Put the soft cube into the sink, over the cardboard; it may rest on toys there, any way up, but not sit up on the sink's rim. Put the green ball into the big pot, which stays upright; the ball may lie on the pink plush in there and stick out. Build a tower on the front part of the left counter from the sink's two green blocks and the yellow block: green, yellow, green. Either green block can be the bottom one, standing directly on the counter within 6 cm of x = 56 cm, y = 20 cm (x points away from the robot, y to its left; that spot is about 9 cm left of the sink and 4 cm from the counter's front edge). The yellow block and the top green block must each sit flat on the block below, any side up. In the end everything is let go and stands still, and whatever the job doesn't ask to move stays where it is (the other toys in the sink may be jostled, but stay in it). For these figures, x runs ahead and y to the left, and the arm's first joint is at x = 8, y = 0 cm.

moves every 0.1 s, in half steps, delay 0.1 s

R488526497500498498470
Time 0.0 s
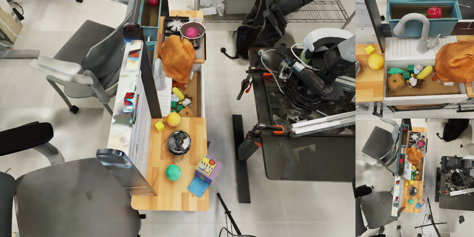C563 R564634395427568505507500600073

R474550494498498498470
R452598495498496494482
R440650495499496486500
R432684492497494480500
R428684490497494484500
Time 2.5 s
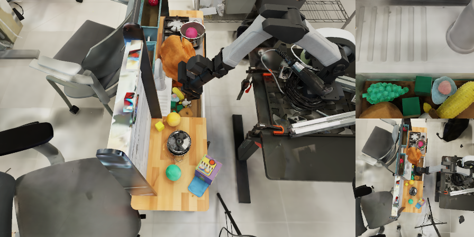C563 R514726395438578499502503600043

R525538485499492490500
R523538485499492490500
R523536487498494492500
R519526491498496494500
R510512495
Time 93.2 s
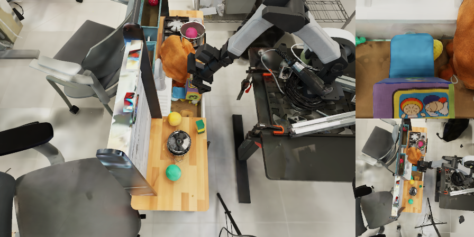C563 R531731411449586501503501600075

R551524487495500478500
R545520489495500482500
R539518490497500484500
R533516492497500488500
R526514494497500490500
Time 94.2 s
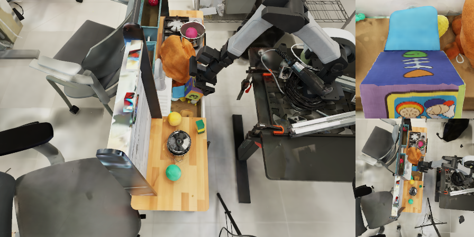C563 R536733410457590499503502600075

R506504496
hold
hold
hold
R496498500
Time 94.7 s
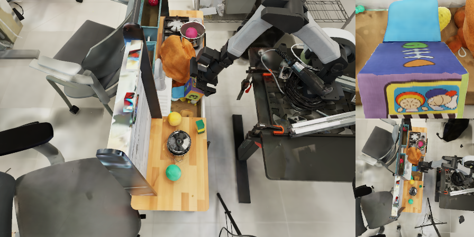C563 R538734410459591499503503600075

R496496500
R494496502
R492496502
R490494501
R490494501
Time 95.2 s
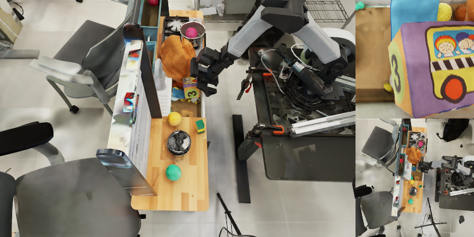C563 R539734410460592499504503600075

R490494501
R490494503
R490494501
R463432508503500518500
R437368512508500535500
R434330496508498543500
R425308480507496550500
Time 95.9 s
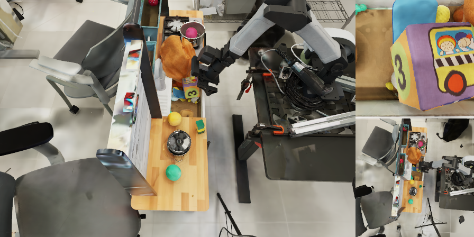C563 R537726410455589500503502600075

R440334434505488546500
R467376384500482538500
R495418343496476526500
R506438330495474520500
R504434334495476522500
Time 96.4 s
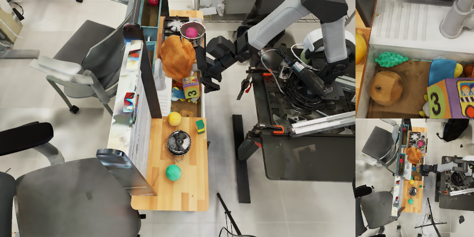C563 R533705389438578492488501599075

R495424339494478526500
R485420341494480530500
R479424339494480530500
R465448338492480530500
R451466339490480529500
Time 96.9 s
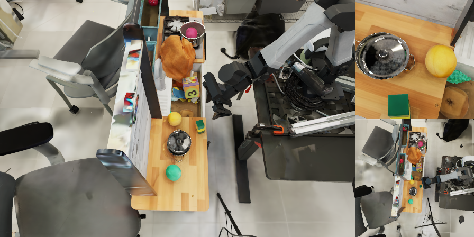C563 R535699355434571477468500595075

R423490341488480531500
R409516346486480529500
R416532365489482525500
R425532377489484521500
R439516404491488519500
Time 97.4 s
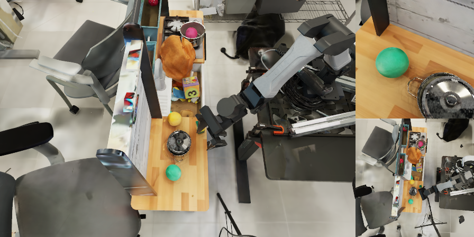C563 R523707327430561464454500589075

R450502423491490518500
R465488452493494514500
R474482470493496510500
R481482481496498508500
R485484483496498508500
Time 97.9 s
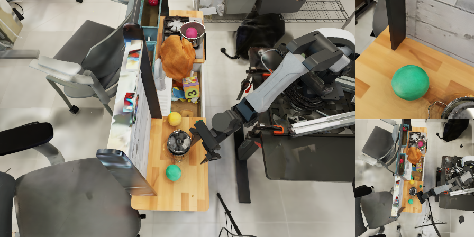C563 R519709320428557460451500587075

R485486485496498506500
R487486485496498506500
R489488485
R493494490
R498500494
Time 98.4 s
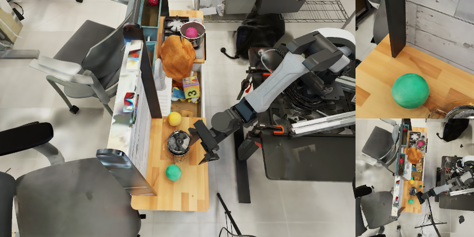C563 R516707318426554459451500587075

R502504496
R504504498
hold
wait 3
R484514493
R469530482
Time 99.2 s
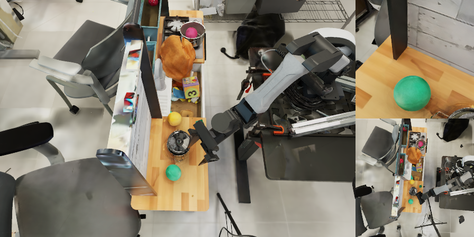C563 R516707318426554459451500587075

R451548473
R450562471
R456566471504500492500
R461570476507500490500
R471566482507500488500
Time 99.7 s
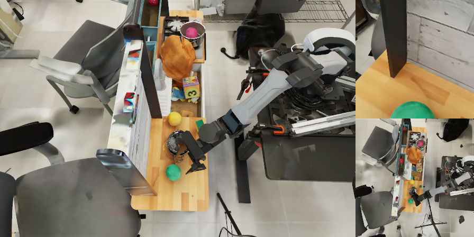C563 R502716310424549457451500587075

R479564487507500488500
R486562493507500488500
R488558495507500488500
R494552498507500488500
R498546500507500488500
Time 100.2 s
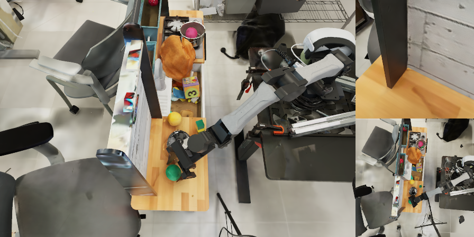C563 R495724306424549457451500587075

R506536504507500488500
R510528507507500488500
R514522509507500488500
R514520509507500490500
R514520509507500490500
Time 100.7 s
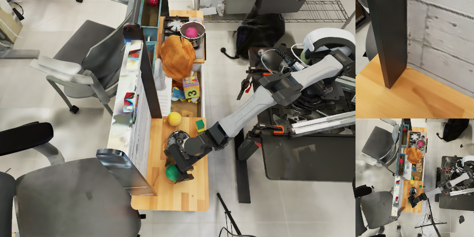C563 R494726305425550457451500587075

R514520509504500492500
R512516507504500492500
R506512504
R506508504
R502504502
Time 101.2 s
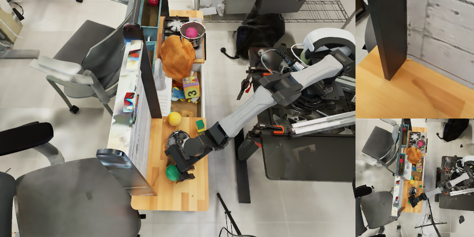C563 R496728306427555459451500587075

hold
hold
hold
R498498500500500502495
R498498500500500502495
R498498500500500502492
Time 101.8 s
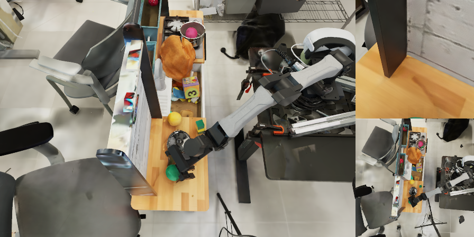C563 R496728306427555459451500587067

R498498500500500502492
R498498500500500502495
R498498500500500502492
R498498500500500502492
R498498498500500502492
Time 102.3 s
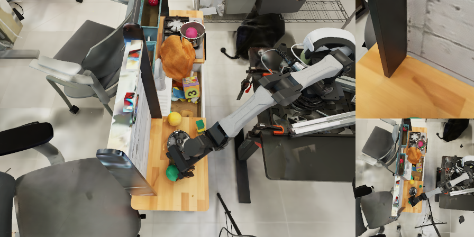C563 R496728306427555459451500587053

R498498500500500502492
R498498498500500502495
R500498498500500502495
R500498498500498502495
R500498498500498500506
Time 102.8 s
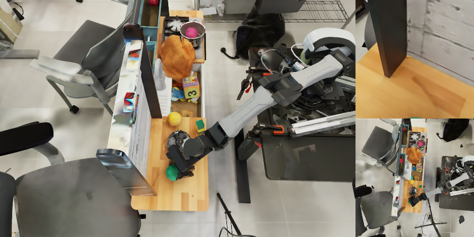C563 R496728306427554459451500587053

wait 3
R479420489493500512500
R457340477487500523500
R453318475485500525500
R448298471482500529500
R455300487484504527500
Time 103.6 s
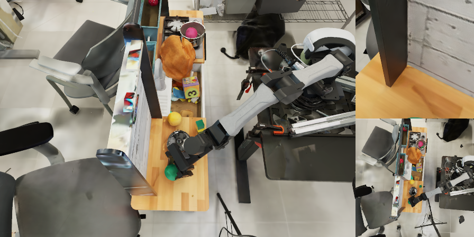C563 R493717304424549457451500587053

R468322506487506521500
R498368536491508512500
R521402557496510502500
R544428577498512496500
R545434591500516494500
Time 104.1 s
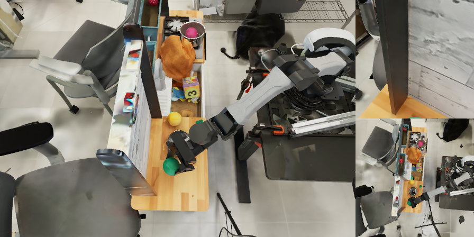C563 R498702307424548457451500587053

R548428609500518494500
R547420617498520494500
R553414623498522494500
R557412624500522494500
R565418630500522492500
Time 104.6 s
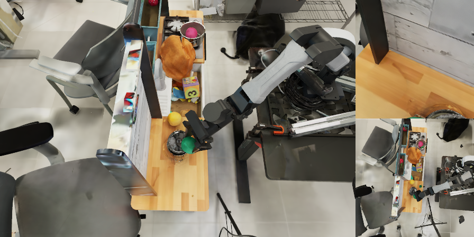C563 R514698329427560466458500591053

R572428636503524488500
R569440652503528486500
R567450664503532484500
R558460674501536484500
R552464677501538484500
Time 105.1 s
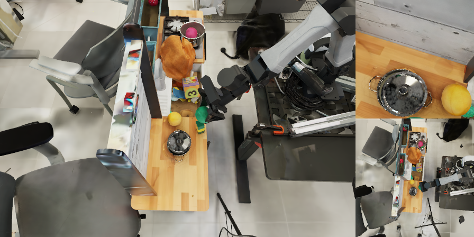C563 R527689357427565480473500596053

R542466677501540486500
R538468675499540488500
R536468672499540490500
R538470671499540490500
R538472667499538490500
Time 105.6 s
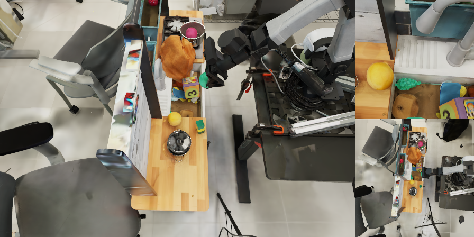C563 R530685393428569502502500600053

R538472665499538490500
R534470664496536492500
R525460664496536496500
R514458665498536500500
R514468665496536498500
